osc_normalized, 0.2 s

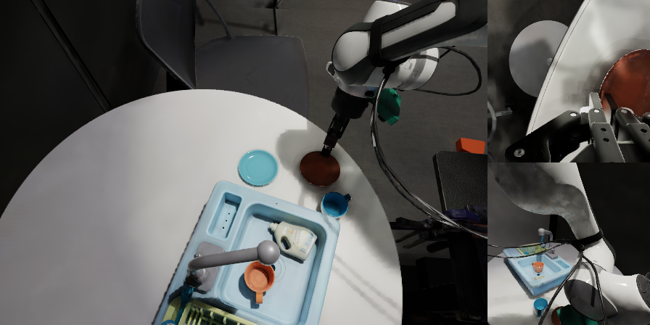R 481 -274 23, 16 43 -89, 36 81 46, 5. Camera 652 127 721, 4 -45 -89, -100 -10 0

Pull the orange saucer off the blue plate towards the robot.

[-0.001, -0.001, -0.002, 0.000, 0.000, 0.000, 1.00]
